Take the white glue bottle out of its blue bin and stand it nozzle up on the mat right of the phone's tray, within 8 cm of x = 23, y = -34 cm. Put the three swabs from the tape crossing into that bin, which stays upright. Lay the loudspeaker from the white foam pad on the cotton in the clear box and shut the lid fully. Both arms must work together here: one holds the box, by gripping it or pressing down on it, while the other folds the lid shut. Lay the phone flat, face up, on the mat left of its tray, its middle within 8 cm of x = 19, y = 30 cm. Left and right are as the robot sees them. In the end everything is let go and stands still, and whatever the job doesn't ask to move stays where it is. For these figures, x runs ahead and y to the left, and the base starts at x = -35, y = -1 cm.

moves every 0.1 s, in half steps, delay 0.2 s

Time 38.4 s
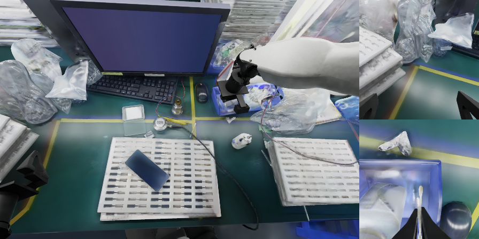C567 R556634331500600500402500480005e629526270 L404601265466538586593501536089e467589119 E500558

R499512497
R499512497
R500514500
R502516501
R501516498
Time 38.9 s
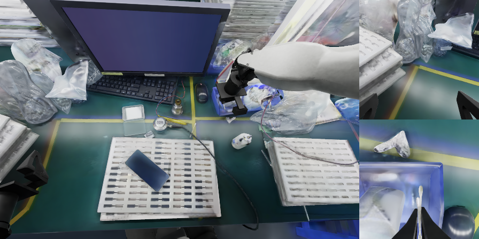C567 R556637331499600500402499480005e628527271 L404601265466538586593501536089e467589119 E500558

R501510498
R500506500
R500502500500502500514
R500502500500502500508
R498502499500500500505
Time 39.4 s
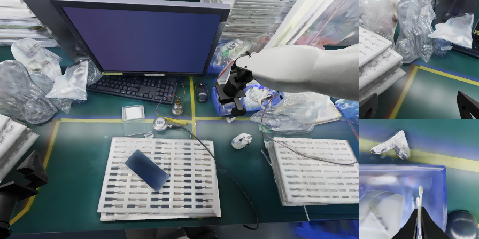C567 R556639331499600500402499480006e627528271 L404601265466538586593501536089e467589119 E500558

hold
hold
hold
hold
hold
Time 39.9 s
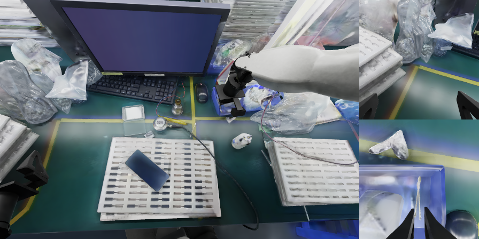C567 R556639331499600500402499480012e627528271 L404601265466538586593501536089e467589119 E500558

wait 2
R500470500
R500440500
R483430489501510503510
R471430486504518501510
R453466467502524501507
R444494452499526502500
R447506455499522502500
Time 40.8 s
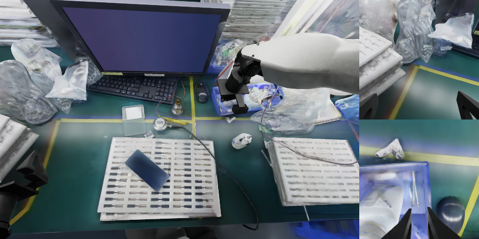C567 R553628328500600500400500491018e630525270 L404601265466538586593501536089e467589119 E500558

R448510452499522502500
R446510451500526500500
R451508455498522499500
R445506453497520501500
R443504454499526502500
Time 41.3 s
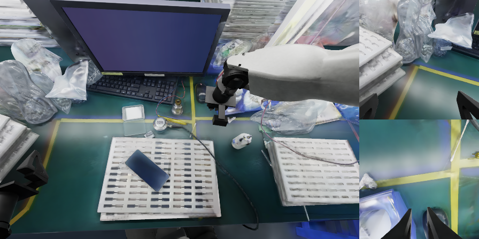C567 R541629317500600501401500515018e627528271 L404601265466538586593501536089e467589119 E500558

R450506457499522502500
R456516459499518502500
R466522467500516500500
R469522471498514499500
R478514480497508501500
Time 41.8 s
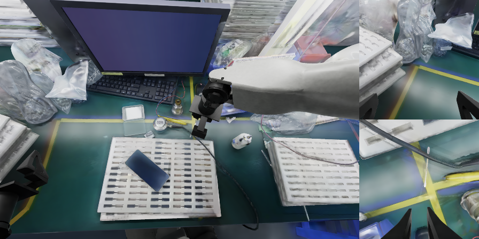C567 R529632308500600501406499534018e623533273 L404601265466538586593501536089e467589119 E500558

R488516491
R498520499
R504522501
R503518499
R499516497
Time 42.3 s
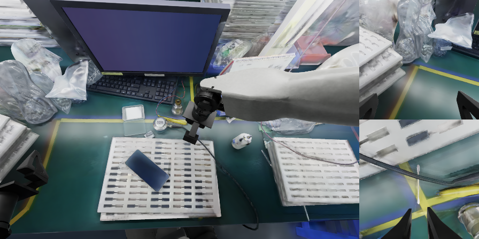C567 R525636304499600500408499539018e620537273 L404601265466538586593501536089e467589119 E500558

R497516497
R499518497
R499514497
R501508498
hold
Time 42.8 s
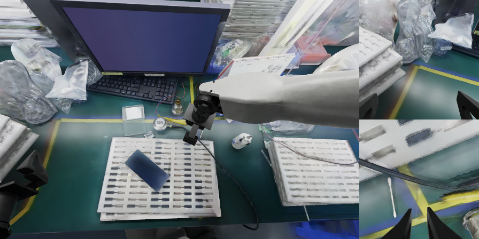C567 R526640304499600500408499539018e619539273 L404601265466538586593501536089e467589119 E500558

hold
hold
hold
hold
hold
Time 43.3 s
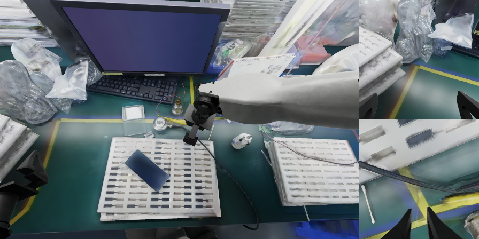C567 R526641304499600500408499539018e619539273 L404601265466538586593501536089e467589119 E500558

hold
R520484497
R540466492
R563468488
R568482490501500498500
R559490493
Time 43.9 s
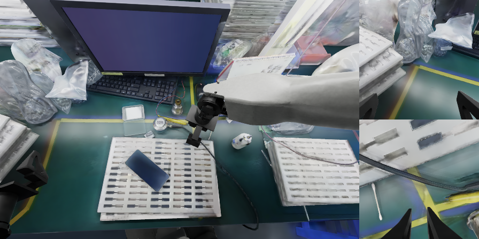C567 R529638302499600500408499538018e622537271 L404601265466538586593501536089e467589119 E500558

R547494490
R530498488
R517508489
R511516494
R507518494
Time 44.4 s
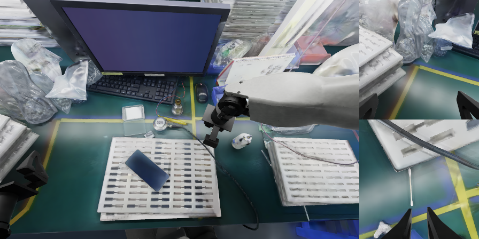C567 R541636301500600501408500539018e631530266 L404601265466538586593501536089e467589119 E500558

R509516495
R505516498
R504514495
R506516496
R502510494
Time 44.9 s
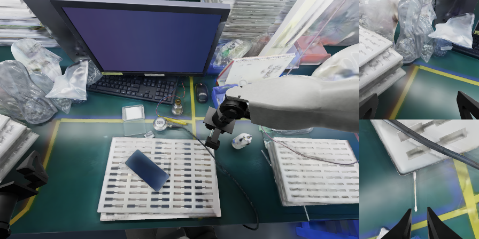C567 R543639301500600501408499539018e631531266 L404601265466538586593501536089e467589119 E500558

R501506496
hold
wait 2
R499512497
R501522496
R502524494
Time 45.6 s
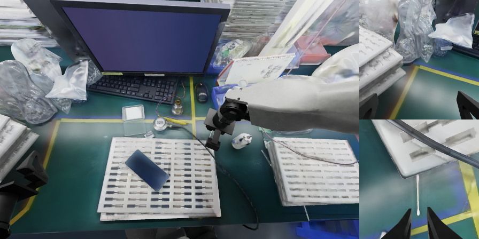C567 R544641300500600501408500539018e631531266 L404601265466538586593501536089e467589119 E500558

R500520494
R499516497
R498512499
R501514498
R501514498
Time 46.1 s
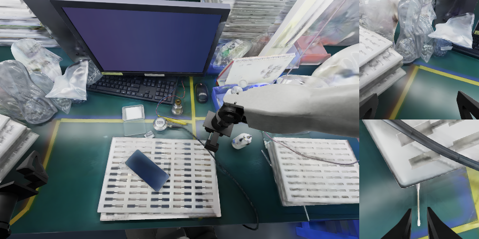C567 R544646300500600501408500539018e629533266 L404601265466538586593501536089e467589119 E500558

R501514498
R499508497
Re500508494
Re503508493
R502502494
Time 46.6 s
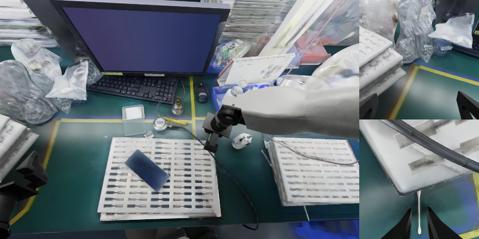C567 R544648300500600501408499539018e629535266 L404601265466538586593501536089e467589119 E500558

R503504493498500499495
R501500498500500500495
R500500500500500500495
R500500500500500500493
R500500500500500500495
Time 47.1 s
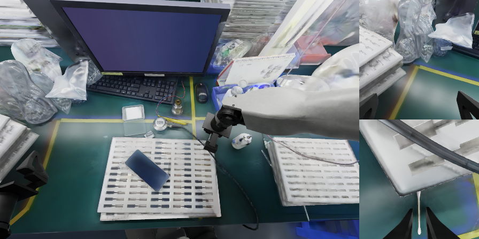C567 R544648300500600501408500539016e629535265 L404601265466538586593501536089e467589119 E500558

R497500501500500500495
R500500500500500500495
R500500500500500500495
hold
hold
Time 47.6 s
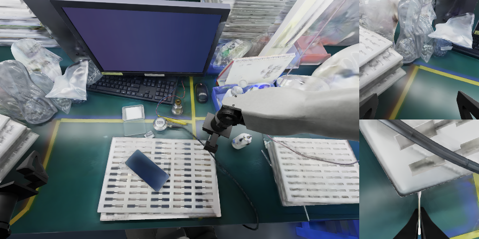C567 R544648300500600500408500539003e629535265 L404601265466538586593501536089e467589119 E500558

hold
R501500498500500500505
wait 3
R500476500
R499452502
R503438519502494501500
R510434540502488501500
R520434570502476501500
R527436595504468501500
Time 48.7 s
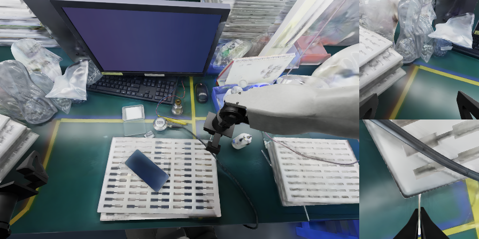C567 R544642298500600498406500535003e631532265 L404601265466538586593501536089e467589119 E500558

R529448595506468500500
R525458583504472500500
R517470560502478501500
R517478560502476501500
R516484562502472501500
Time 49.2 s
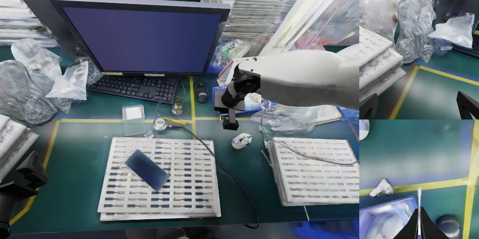C567 R550630315500600499401500510003e633526266 L404601265466538586593501536089e467589119 E500558

R513486555502480501500
R508488546502482501500
R504492540502482501500
R503494536502484501500
R502494527502490501500
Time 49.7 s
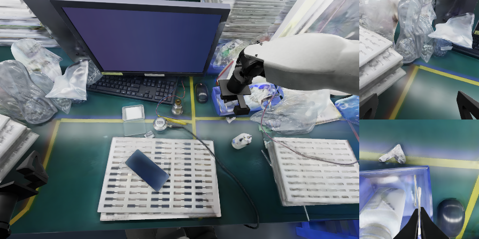C567 R555628327500600499401500488003e632525268 L404601265466538586593501536089e467589119 E500558

R500502517
R497508512
R495512507
R496512505500498500500
R499514504
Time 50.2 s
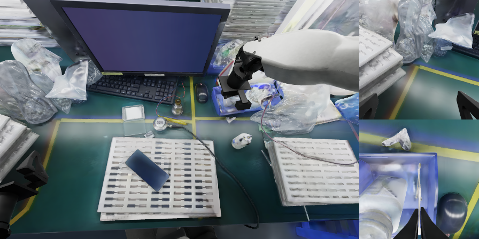C567 R556628332500600500402500482003e630525269 L404601265466538586593501536089e467589119 E500558

R499516502e494496509
R500510500e497492507
R496496509
R490484520505500504500
R492488514
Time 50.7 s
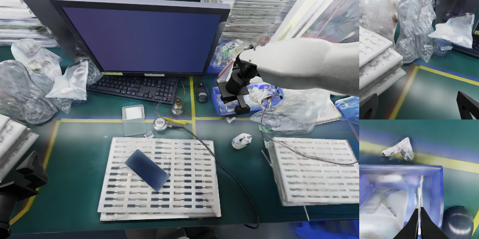C567 R557633330501600498402501480003e629526270 L404601265466538586593501536089e467589119 E500558

R497494507
R498496506
R498496506
hold
hold
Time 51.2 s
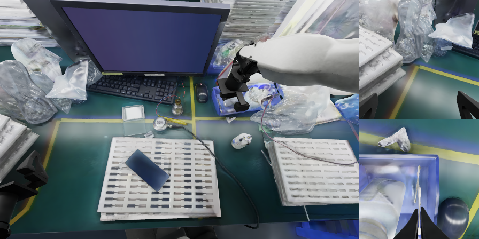C567 R555632332499600500402499480003e629525271 L404601265466538586593501536089e467589119 E500558

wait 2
R500510504
R500520511
R502526507
R496526499
R500524496
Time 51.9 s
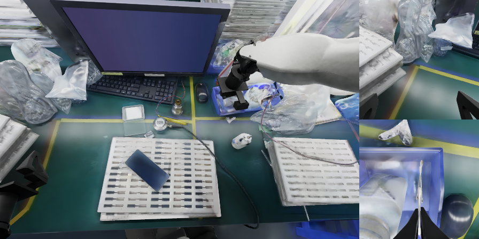C567 R556633335499600501402499481003e628526271 L404601265466538586593501536089e467589119 E500558

R500518494
R502516494
R501516496
R502520494
R500522494
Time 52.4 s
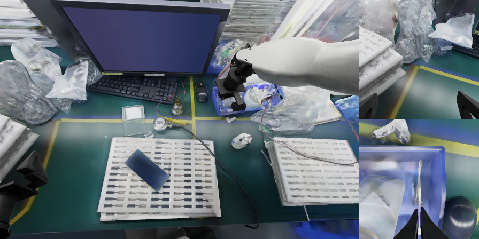C567 R555636335499600501402499480003e627528272 L404601265466538586593501536089e467589119 E500558

R500514494
R500508494
R501504496500500500514
R501504496500500500510
R501504496498500499506
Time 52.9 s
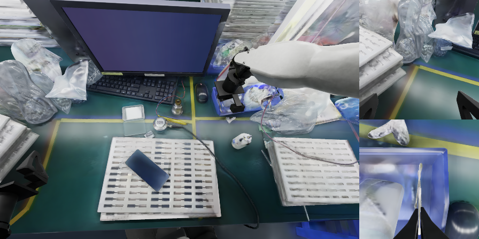C567 R555639335499600501402499480004e626529272 L404601265466538586593501536089e467589119 E500558

R501504496
hold
hold
hold
hold
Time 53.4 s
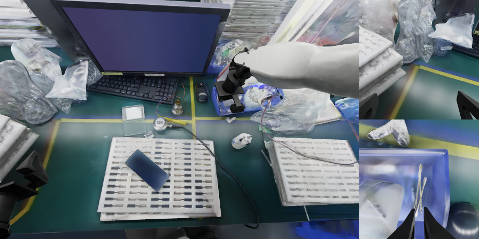C567 R555639335499600501402499480011e626529272 L404601265466538586593501536089e467589119 E500558

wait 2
R500472500 L510504502496506500500
R500442500 L522506504494514500500
R494428498502508501525 L536512508489524500500
R497424507504518500525 L542512508486530503500
R491456496504528501515 L548512510484534502500
R486484486502534501500 L549508513486534503500
R487498480501538498500 L549508513486534503500
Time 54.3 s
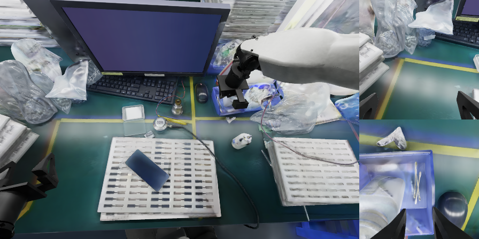C567 R555629333500600499401500486031e629525271 L411604266479545587597502522089e460589117 E500558

R484500476500536500500 L549510513483536504500
R481500477501536503500 L545512511483536504500
R482498480502536501500 L544510513485534505500
R485498479500536500500 L544512513485534505500
R485498479500536500500 L547514512484534502500
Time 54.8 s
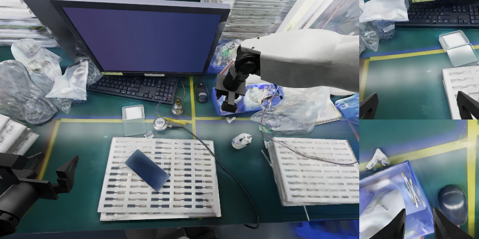C567 R551626328499600501403499523032e630525270 L427608269509557581599503487089e438588118 E500558

R485498479500536500500 L538512513485534505500
R484500476500536500500 L536512512487536506500
R482500476500536500500 L533510509488536508500
R482500476500536500500 L527510508490534509500
R483498478500538500500 L526508506494536510500
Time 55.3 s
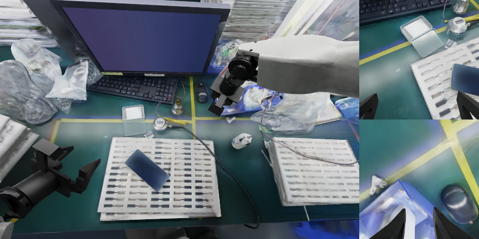C567 R548626324500600501414499552032e630526269 L441611270531567568591500458089e419587125 E500558

R483498478500538500500 L524508505496536511500
R483500478500536500500 L518506503497536512500
R484500476500536500500 L516506502500536511500
R483500478500536500500 L516506502502536512500
R483500478500536500500 L517506500499536513500
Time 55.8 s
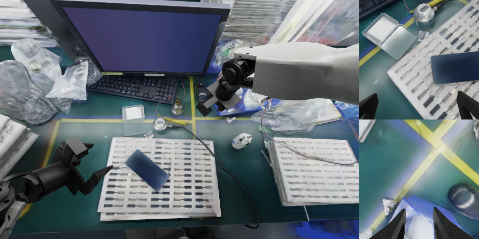C567 R544626319500600501437500578032e630527269 L451615269546574550572502431089e401582137 E500558

R486500482500530500500 L519504501500536511500
R488500482500522500500 L517502507502536512500
R491500486500518500500 L517504505500536511500
R492498488500516500500 L518504503500536511500
R494498493500510500500 L519504505502536512500
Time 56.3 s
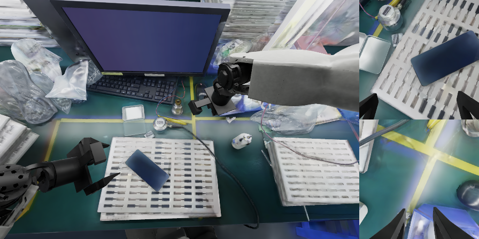C567 R540626314500600500464500593032e629530268 L459618267554579530541506409089e390577150 E500558

L519504505500536511500
L522504504501536509500
L522502509503534510500
L528504505501536509500
L531502504499536508500
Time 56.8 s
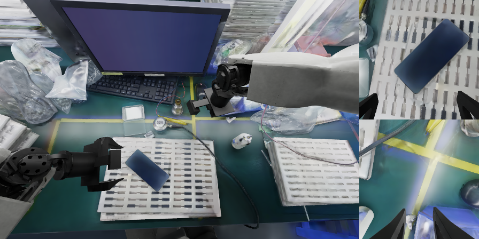C567 R539626312500600500469500595032e629530268 L465621265553584510508507401089e386575163 E500558

L528502507501536509500
L528502507501536509500
L530504505501536509500
L530504505502536507500
L531502504502538507500
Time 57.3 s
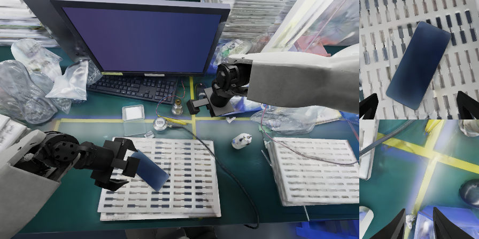C567 R539626312500600500469500595032e629530268 L472623263546588491475504403089e387575177 E500558

L531504504499538508500
L530510505499534508500e510488566
L528516507502530507500e507484565
L511506511502518505500
L501508513
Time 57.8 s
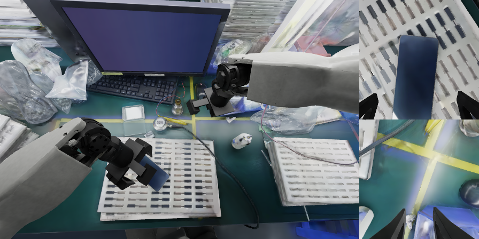C567 R539626312500600500469500595032e629530268 L480627261535591476444500417089e391575190 E500558

L497516507
L497522501e492490510
L500520500e489486513
L497514501
L491510512
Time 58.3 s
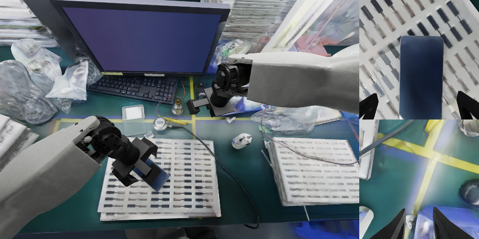C567 R539626312500600500469500595032e629530268 L482631261533591475440499420089e392573195 E500558

L493514508
L497514503
L499508502
Le495492507
Le493492506
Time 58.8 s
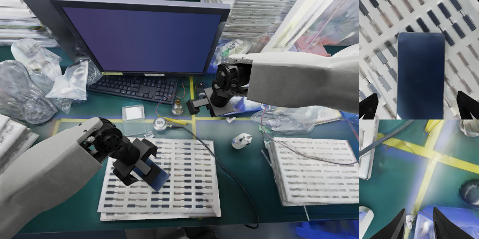C567 R539626312500600500469500595032e629530268 L481633262532591475440499420089e391572196 E500558

L497500503
L495496507
L496498505
hold
hold
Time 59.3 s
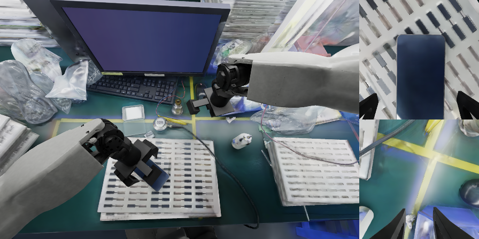C567 R539626312500600500469500595032e629530268 L482634262532591475440500420089e391572196 E500558

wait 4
L500514496500502500500
L501522492
L502522490500504500500
L503520493
L505518493
L505518493
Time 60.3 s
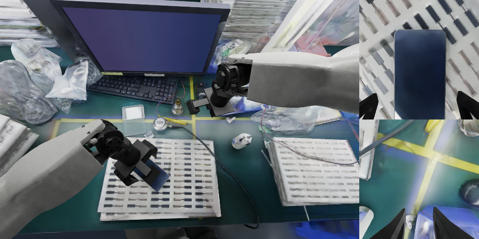C567 R539626312500600500469500595032e629530268 L481637262532592475439500421089e391572196 E500558

L505518493
L504518495
L506518496
L509512495
L509506495
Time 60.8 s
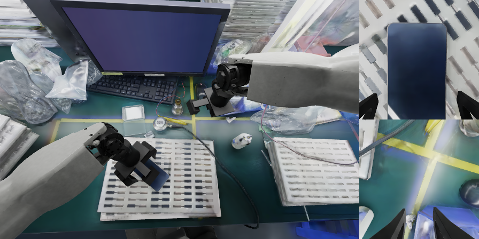C567 R539626312500600500469500595032e629530268 L480641262531592475439500421089e391572196 E500558

L506502496
L506502496
L506502496500502500492
L503500497500502500492
L503500499500500500485
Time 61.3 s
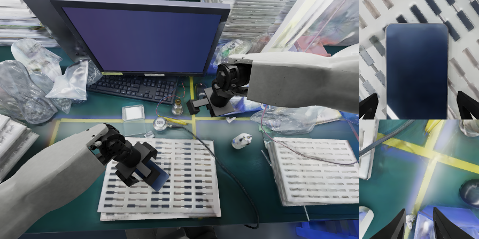C567 R539626312500600500469500595032e629530268 L480642262532592475439500421089e392573196 E500558

L500500500500500500485
L500500500500500500485
L500500500500500500485
L500500500500500500492
L500500500500500500492
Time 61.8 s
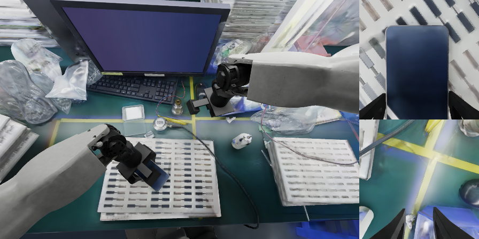C567 R539626312500600500469500595032e629530268 L481642261532592475438500421069e392573196 E500558

L500500500500500500492
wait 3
L498476499
L496452500
L467454502
L435468513
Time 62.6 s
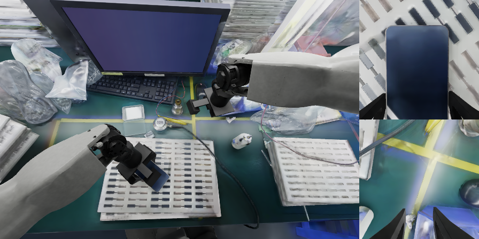C567 R539626312500600500469500595032e629530268 L481640260531592474438499422069e391573195 E500558

L432484514
L430494509
L431496505
L425496509
L442496512
